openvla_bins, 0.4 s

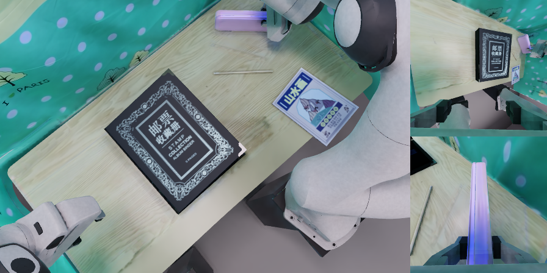R 178 -359 1087, -38 20 90, 1 -98 21, 29. L -240 186 735, 48 -1 88, 65 -66 -37, 75. Camera 1056, 0 -21 -98

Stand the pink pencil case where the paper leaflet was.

128 129 129 128 128 128 140 128 128 128 128 128 128 249
